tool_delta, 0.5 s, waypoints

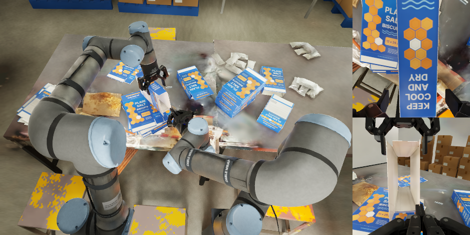R -5 849 613, -47 22 86, 87 -7 49, 2. L -80 775 681, 18 97 -16, 81 -6 59, 88. Camera 1037, 2 83 56, 100 -2 0

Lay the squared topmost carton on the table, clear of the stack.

R500500500500500500498 L500501510500500501499
